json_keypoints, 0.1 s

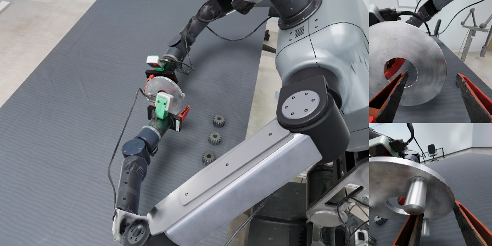R 404 -56 125, 11 99 -11, 96 -14 -25, 44. L 317 -13 135, -20 -97 -13, -98 21 0, 71. Camera 122 614 829, 17 -62 -77, -97 -26 0
{"right": {"points": [390.5, -174.1, 139.1, 373.4, -51.2, 133.3, 434.6, -60.0, 117.5]}, "left": {"points": [341.3, 103.3, 150.2, 272.2, -3.8, 135.0, 361.2, -22.6, 135.3]}}

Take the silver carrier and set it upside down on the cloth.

{"right": {"points": [390.7, -174.3, 139.0, 385.0, -53.1, 130.1, 423.5, -58.6, 120.2]}, "left": {"points": [340.0, 99.2, 149.6, 271.2, -8.2, 134.3, 361.4, -26.5, 133.8]}}
